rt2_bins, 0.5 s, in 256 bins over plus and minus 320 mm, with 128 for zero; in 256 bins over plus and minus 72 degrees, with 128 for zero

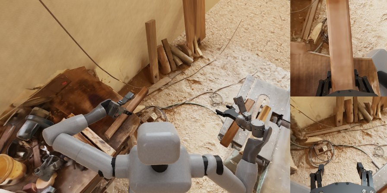R 369 -433 205, 76 30 -58, 38 -93 1, 72. L 422 185 88, 38 -26 -89, -59 -80 -2, 44. Camera -140 43 1194, 53 1 -85, -1 -100 -2

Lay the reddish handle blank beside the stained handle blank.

0 128 128 128 128 128 128 0 127 128 128 128 128 125 255
